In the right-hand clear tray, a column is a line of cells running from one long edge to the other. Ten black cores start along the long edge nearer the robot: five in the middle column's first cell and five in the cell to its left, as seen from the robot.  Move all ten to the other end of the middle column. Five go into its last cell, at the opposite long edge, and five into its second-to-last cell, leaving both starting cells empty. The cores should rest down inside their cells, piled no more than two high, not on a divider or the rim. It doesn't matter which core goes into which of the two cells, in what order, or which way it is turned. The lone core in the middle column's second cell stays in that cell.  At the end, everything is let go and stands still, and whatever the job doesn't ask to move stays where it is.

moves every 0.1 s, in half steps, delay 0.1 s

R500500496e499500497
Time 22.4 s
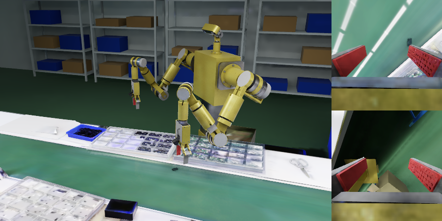C520 R439697793500600500466500594085e477666820 L517696592500600501465499594084e563667597

R499500487498502499500e499498497
R499498470497506501500e494494493
R498498454497508501500e492492486
R499496440496508500500e490488481
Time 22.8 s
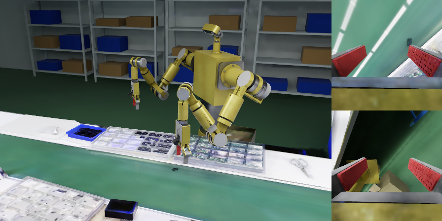C520 R439696788500600500468500595084e476665818 L517696592500600501465499594084e563667597

R504494427496508500500e488484476
R508494417496510499500e485482471
R513492411496512499500e484478468
R519490406496512499500e485476466
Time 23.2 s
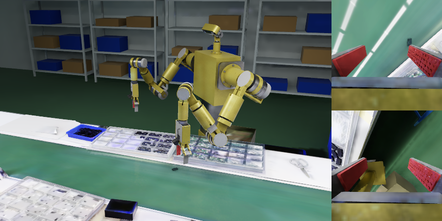C520 R440695770500600497475503597084e473661811 L517696592500600501465499594084e563667597

R526490403496514499500e486474465
R535492404498516499500e486472463
R539492408499516497500e487470461
R542492411499518497500e489468462
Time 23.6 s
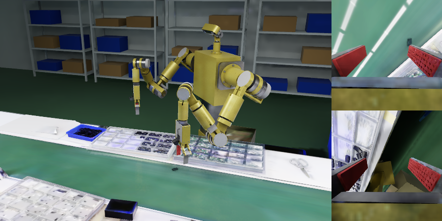C520 R447692749501600495487505599084e470655803 L517696592500600501465499594084e563667597

R547494417501518498500e492466460
R549498427503518499500e493466461
R550500436503520499500e495468464
R547502443504520500500e496468466
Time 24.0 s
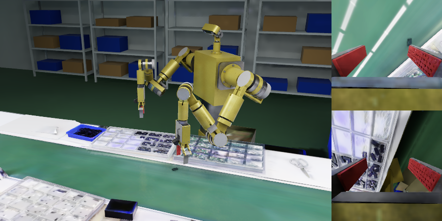C520 R457691731501600496502504600084e468647794 L517696592500600501465499594084e563667597

R544504453504518500500e497468469
R541504460504518500500e499472474
R536506469504518501500e500476477
R529506475502514501500e500482483
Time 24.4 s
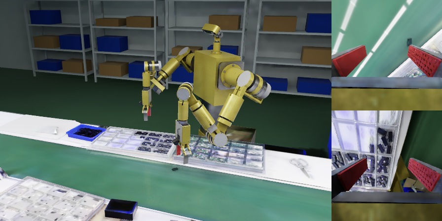C520 R467691720500600499517501599084e467640787 L517696592500600501465499594084e563667597

R524506481502512501500e501486485
R517504489502510501500e502490490
R508504495e500494496
R503502499e499500502
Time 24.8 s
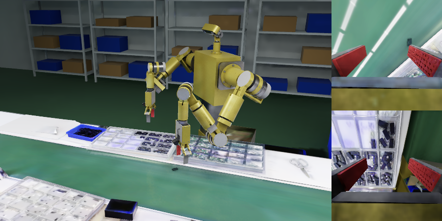C520 R471692717499600501524500597084e468637783 L517696592500600501465499594084e563667597

hold
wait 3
R506530507497504480500e496516522
R517582511487514439500e489546569
R507602509474528417500e489564601
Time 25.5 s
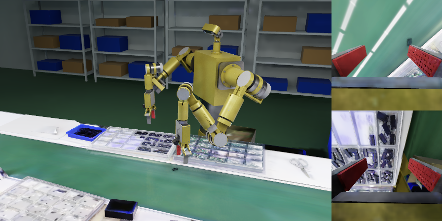C520 R473697716513599497526499597084e467639787 L517696592500600501465499594084e563667597

R489572506477532438500e496550584
R487528506490518475500e498520538
R496506505
hold
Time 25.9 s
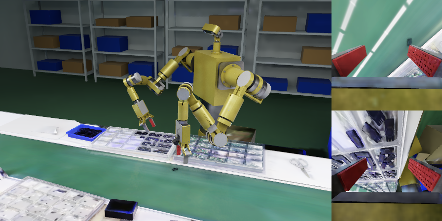C520 R473709717545587481540499592084e466647800 L517696592500600501465499594084e563667597

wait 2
R500502500498500499460
R500504500500500500460
R500504500500500500460
R500506500500500500472
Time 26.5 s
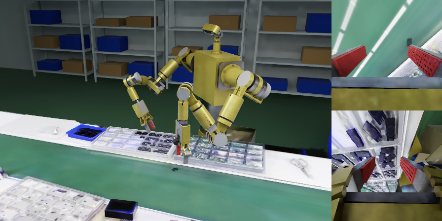C520 R473709717545587481540500592046e466647800 L517696592500600501465499594084e563667597

R500506500500500500491
R498504499
R497504501
R499506502
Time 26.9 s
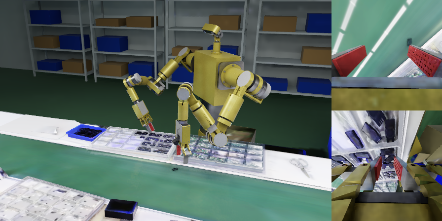C520 R473710717545587481540500592027e466647800 L517696592500600501465499594084e563667597

R500504500
hold
hold
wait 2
R501506498500500500481
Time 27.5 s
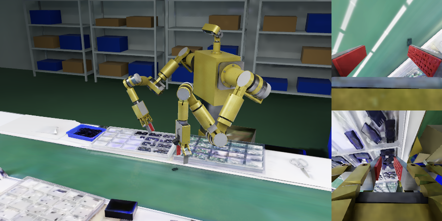C520 R473711717545587481540500592027e466648800 L517696592500600501465499594084e563667597

R501512496500500500481
R501512498500500500490
R500510500500500500506
R500506500500500500505
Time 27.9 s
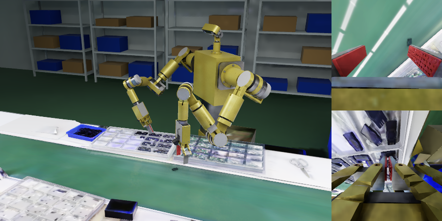C520 R473713717545587481540500592004e466648800 L517696592500600501465499594084e563667597

hold
R498498499500488500500
R497496497500476500500
R496496494500474500500
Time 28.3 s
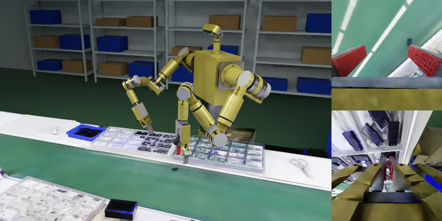C520 R473713717546587483534500594005e466646797 L517696592500600501465499594084e563667597

R494498493500474500500
R496488494500486500500
R500480496
R502490501500500500533
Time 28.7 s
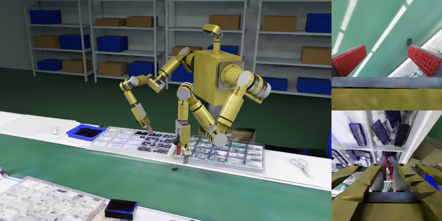C520 R472712716548587490520500598005e466640789 L517696592500600501465499594084e563667597

R501500503500500500533
R501502503500500500524
R501500503500500500506
R500492500
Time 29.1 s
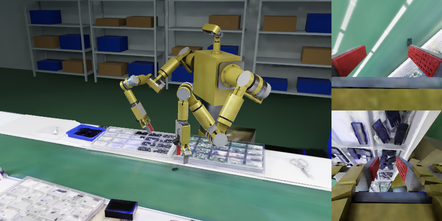C520 R472711716548587490520500598038e466640790 L517696592500600501465499594084e563667597

R500486496
R500492496
hold
hold
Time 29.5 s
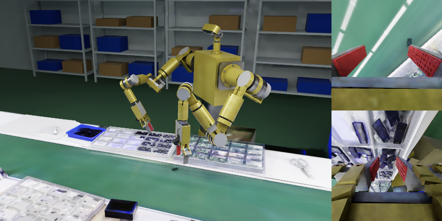C520 R472710716548587490520500598038e466639789 L517696592500600501465499594084e563667597

hold
R500500500500500500511
R498502499500500500511
R498504499500502500500
R500504500500504500495
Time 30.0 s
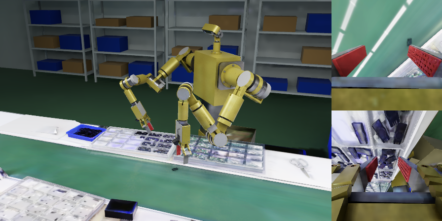C520 R472710716548587490520500598047e466639790 L517696592500600501465499594084e563667597

R499504502500506500494
R499504502500506500495
R499506502500506500500
R499506502500506500500
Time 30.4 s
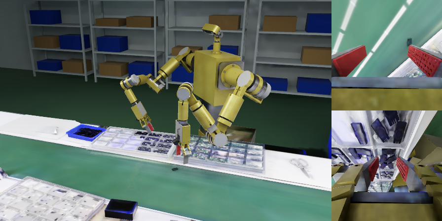C520 R472710716548587488524500597041e466641791 L517696592500600501465499594084e563667597

R499506502500506500500
R497504501
hold
hold
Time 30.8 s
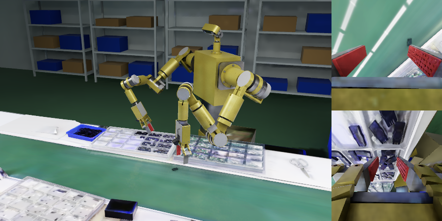C520 R472711716548587487527500596041e466642793 L517696592500600501465499594084e563667597

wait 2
R499502502500502500500
R497502503
R497508503
R499514502
R501516503
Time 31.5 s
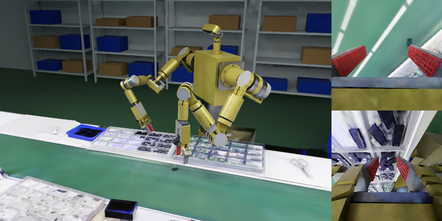C520 R471712716547587486528500596041e466643794 L517696592500600501465499594084e563667597

R503514499
R501508498500502500488
R500502500500500500488
R499502502500500500491
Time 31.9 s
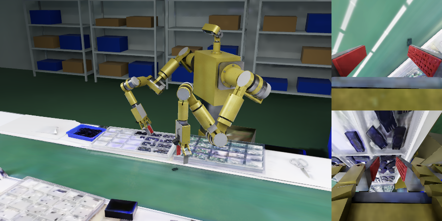C520 R471715716547587486528500596034e466644794 L517696592500600501465499594084e563667597

hold
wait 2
R500490500
R499480502
R497448501
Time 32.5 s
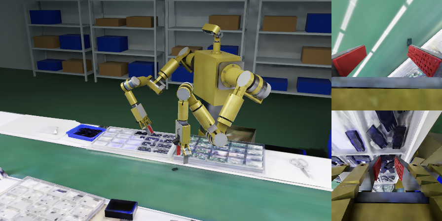C520 R472714716547587486528500596031e466643794 L517696592500600501465499594084e563667597

R497422501
R500414496
R502414494
R501452496
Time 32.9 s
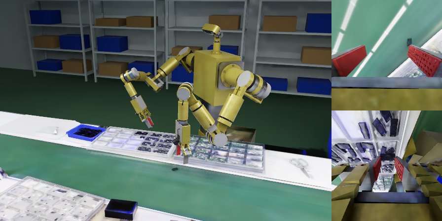C520 R472698717547587486529500596031e463638794 L517696592500600501465499594084e563667597

R498490499e493486502
Re495490502
hold
hold
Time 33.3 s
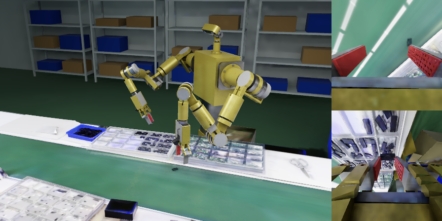C520 R472694716547587486528500596031e462635794 L517696592500600501465499594084e563667597

hold
R499502497502502501500e501498498
R494506493504508501500e501500496
R490512488504514501500e503504497
R486518482505520504500e503508497
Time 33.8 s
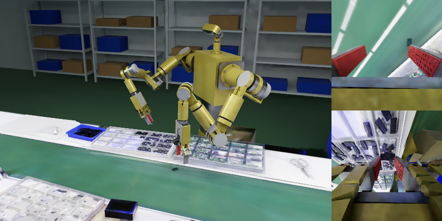C520 R471695715546588485533499594031e462635794 L517696592500600501465499594084e563667597

R480522475508528507500e507510494
R477526472508534507500e507510492
R472526468508536507500e507512492
R469528464508540507500e509512488
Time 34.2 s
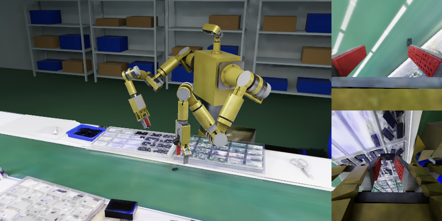C520 R465700709537591481554496584031e464637793 L517696592500600501465499594084e563667597

R466528459506544507500e511514489
R462528460506546507500e511514489
R463524456503548508500e512516490
R464520454500548506500e512518492
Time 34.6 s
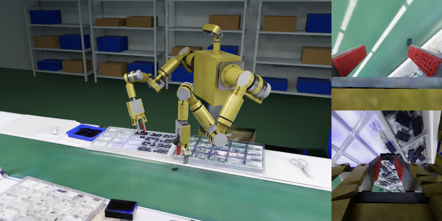C520 R457706700523594474581496559031e466640790 L517696592500600501465499594084e563667597

R464516454498548506500e512516492
R462512453496548505500e512516490
R464508454494546504500e512516490
R468504456491544501500e512516492
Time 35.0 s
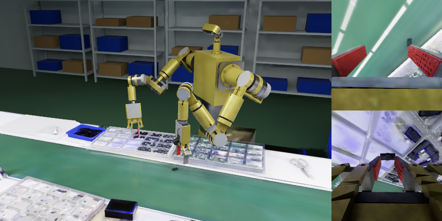C520 R448709690507594466597501524031e469644788 L517696592500600501465499594084e563667597

R469500458490540503500e511514494
R472498461490536503500e511514494
R478494462489532500500e511512494
R482494468488528498500e508510495
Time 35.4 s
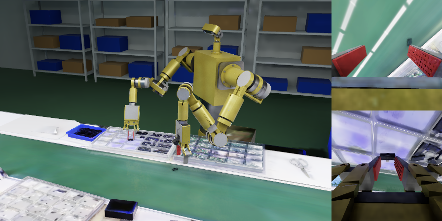C520 R441708681494591458600503493031e471647787 L517696592500600501465499594084e563667597

R485494473490524498500e508510497
R489496479492518499500e508508495
R494496483494512500500e505506498
R497498492498508499500e503502499
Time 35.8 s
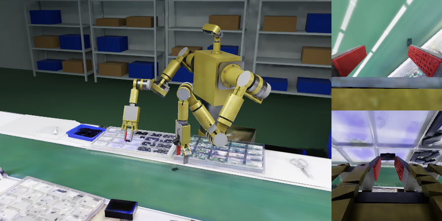C520 R438707675488588453597501476031e473649786 L517696592500600501465499594084e563667597

Re500500500
hold
hold
hold
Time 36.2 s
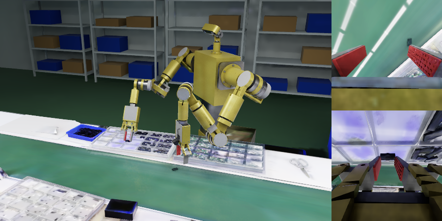C520 R438707674487587453597501474031e473649785 L517696592500600501465499594084e563667597

hold
R500506500
R501512498
R500518500
R499526504
R496528505
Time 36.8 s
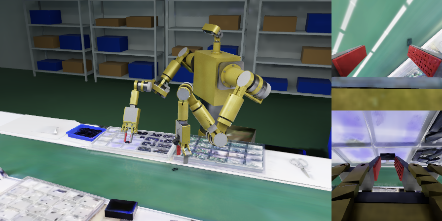C520 R438709674487587453596500474031e474650785 L517696592500600501465499594084e563667597

R499520504
R499512502
R500508500
R500504500500500500509
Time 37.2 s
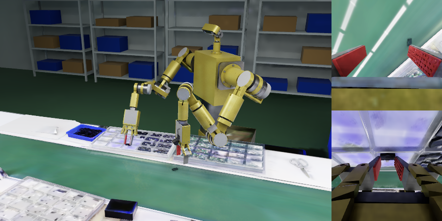C520 R438713674487587453596500474031e474651786 L517696592500600501465499594084e563667597

R500500500500500500509
R500500500500500500507
hold
hold
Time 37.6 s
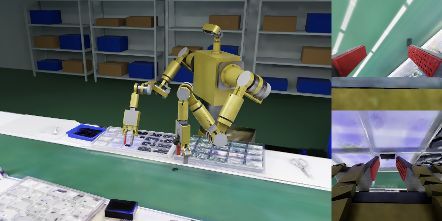C520 R438714674487587453596500474037e474651786 L517696592500600501465499594084e563667597

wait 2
R500490500
R500480500
R501448496500500500490
R504418495500500500490
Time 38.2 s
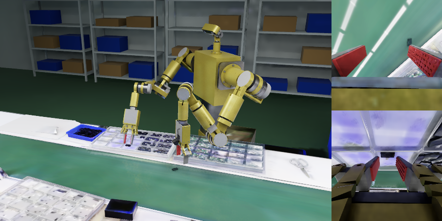C520 R438711674487587453597501474036e474650786 L517696592500600501465499594084e563667597

R501448496497500501492
R499488497
hold
hold
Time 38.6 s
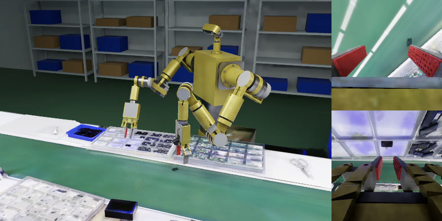C520 R438701674486587452597501474025e472647785 L517696592500600501465499594084e563667597

hold
R505502504500496500500e499502502
R521510519503488499500e501514515
R541518539503480497500e502530535
R559524559501472496500e503544553
